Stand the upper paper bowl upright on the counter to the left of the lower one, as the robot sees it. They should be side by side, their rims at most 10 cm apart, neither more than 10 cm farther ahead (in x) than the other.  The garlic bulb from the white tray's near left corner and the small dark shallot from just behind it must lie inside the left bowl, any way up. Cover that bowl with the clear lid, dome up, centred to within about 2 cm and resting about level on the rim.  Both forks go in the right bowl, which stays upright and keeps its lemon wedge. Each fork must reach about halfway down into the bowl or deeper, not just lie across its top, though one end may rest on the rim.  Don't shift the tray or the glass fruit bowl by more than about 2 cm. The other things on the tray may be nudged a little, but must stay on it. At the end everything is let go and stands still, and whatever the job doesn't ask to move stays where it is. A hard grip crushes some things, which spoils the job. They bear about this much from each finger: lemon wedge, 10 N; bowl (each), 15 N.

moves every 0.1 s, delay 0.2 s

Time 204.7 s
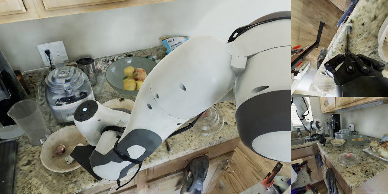C544 R472685351511598514422500563008e546544304

R502499499
hold
hold
hold
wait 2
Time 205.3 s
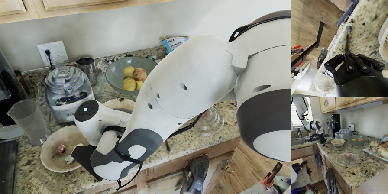C544 R473685351511598513422500563008e547543304

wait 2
R497484499
R496468497
R496447500500498500493
R500431503499497499493
R503420508499496498493
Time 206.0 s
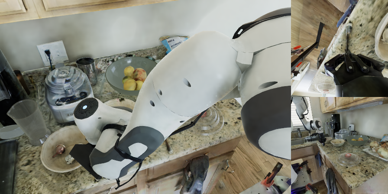C544 R471681350509599513422499563008e549541304

R505416512499496498493
R505427519498495498493
R505440525498494498493
R504460530495488498493
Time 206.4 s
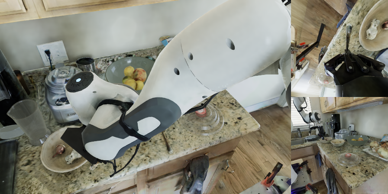C544 R470659351507599511420499560008e559533304

R502476533493483499493
R500488535490480500493
R497495535488478501493
R494499537487477501493
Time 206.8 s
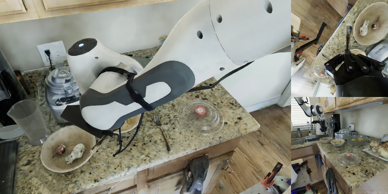C544 R471646359504600508413500549008e566529306

R491503539487476501493
R489507538487476501493
R488510537487476501493
R487514536488478501493
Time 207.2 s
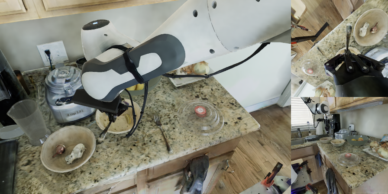C544 R471643369500600497404501527008e564531311

R487516535489480501493
R487526534490483500493
R487535533491485500493
R488541532492487499493
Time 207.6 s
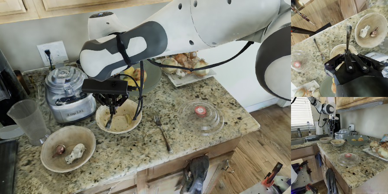C544 R470645379500599486400500505008e559537319

R489548525493491499493
R490548518495494499493
R491543512496496499493
R491537508497498499493
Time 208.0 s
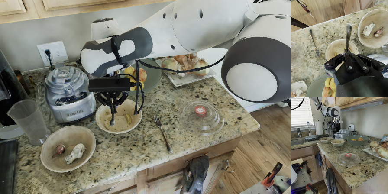C544 R469656387501598481400500493008e553545326

R490531506
R491526506
R492523506
R493520506
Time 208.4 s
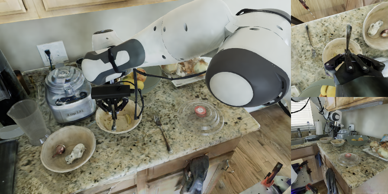C544 R469665388503598478400501490008e549551330

R493518506
R493517506
R493517505
R494517505
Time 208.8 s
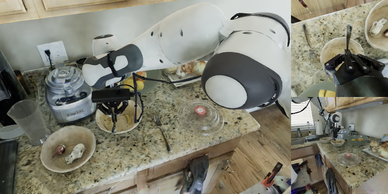C544 R468669388503598478401501490008e548553331

R494517505
R494514505
R494511505
R494509505
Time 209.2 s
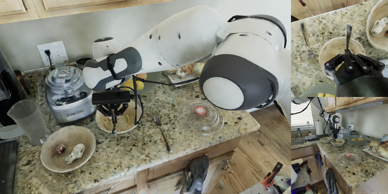C544 R468672388503598478401501490008e547554331

R494508505
R495507505499500500514
R497506503499500500514
R498503502499500500513
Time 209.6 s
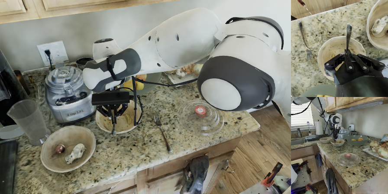C544 R467673389502598478400500490008e547556332

R500501500499500499505
R501498498
R502497497
R503497497
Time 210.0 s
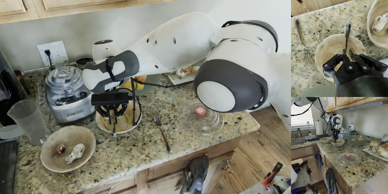C544 R466675390502598478400500490021e546558333

R503498498
R503499498
R502499499
R502499499
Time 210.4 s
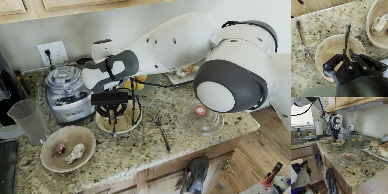C544 R466675390503597477400500490021e546558333

R502499500
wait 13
R501489499
R501478500
R501464500
R500454500
R513458497504499501500
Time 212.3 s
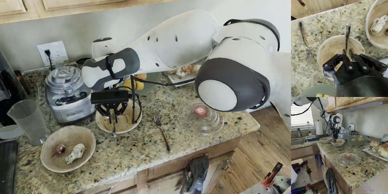C544 R467672389503597477400501490021e547556332

R525465494506497501500
R527479492506497501500
R534490489508496502500
R538498488510495503500
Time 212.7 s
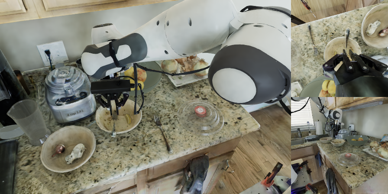C544 R470659390503598479401501490021e552549329

R544503486512494503500
R534502488509494503500
R535500487509494504505
R537499488511493504505
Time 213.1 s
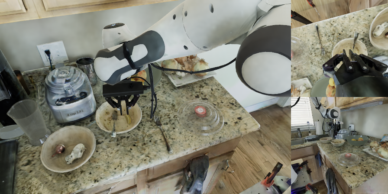C544 R481658388503599487401502488021e559539324

R542499489512492504500
R532498490509494504500
R532497489509494504500
R534497490511493504500
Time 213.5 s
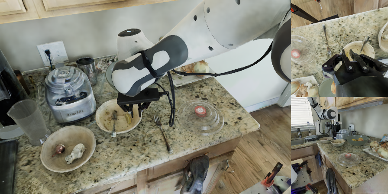C544 R493659385502600496401502484026e567532319

R539498491512492504500
R529497492510494504500
R527499491509496504500
R523500493508497504500
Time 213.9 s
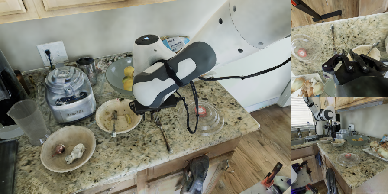C544 R505659383501600504402502479026e576527315

R521502494508497504500
R518503495507497504500
R513501497507497504500
R509501499506498504500
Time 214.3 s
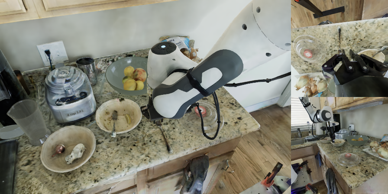C544 R514661380500599510403502476026e583523312

R505501501505498503500
R503501503504499503500
R501501505504499503500
R501501506504499503500
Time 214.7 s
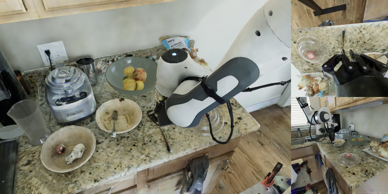C544 R519662378498599513404502474026e586522311

R501501506504499503500
R499500507503499503500
R497498507503500503500
R495497508503500503500
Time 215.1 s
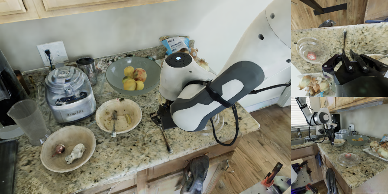C544 R522664377498599515404502473026e587522311

R494496509503500503500
R494496509503499503500
R494496510503499503500
R496497508
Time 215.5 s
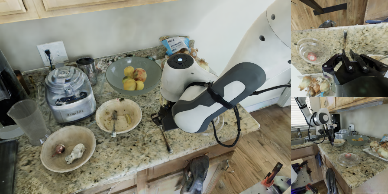C544 R522664377497599515404502473026e587522311

R497498506
R499499504
R499500502
hold
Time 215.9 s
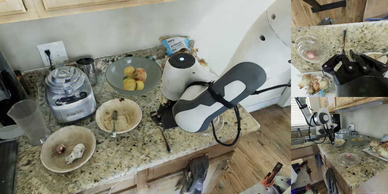C544 R521663379495598517404500473026e587522311

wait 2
R500512502
R500524504
R501536506
R502543506
R501538505
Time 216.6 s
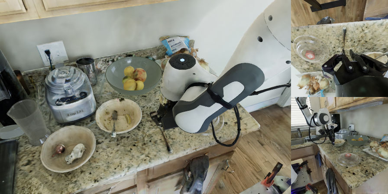C544 R521665380494598518404499473026e586523312

R499534504
R496528504498499499500
R495523504
R494520505
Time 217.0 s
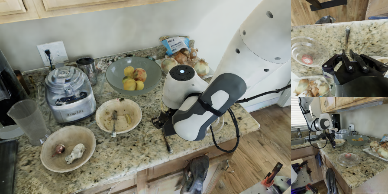C544 R522675381495598518404500473026e578526316

R494516504
R494514503
R494514503
R495514503
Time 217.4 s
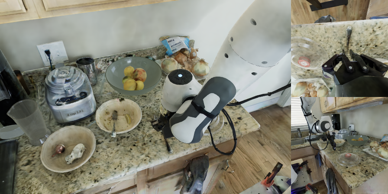C544 R522680381496598517404501472026e574528318

R495515503
R495514503
R495511502
R495509502
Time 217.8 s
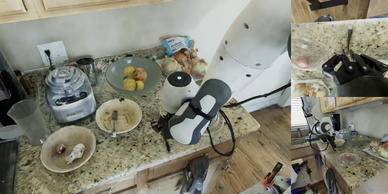C544 R522682382496598517404501472026e572530320

R495506501
R495505501
R495505501
R495505500
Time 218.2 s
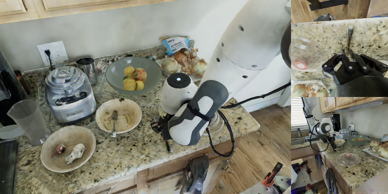C544 R522683382496598517404501472026e571531321

R496505500500500500474
R498504501500500500474
R499502501500500500477
R499500500500500500486
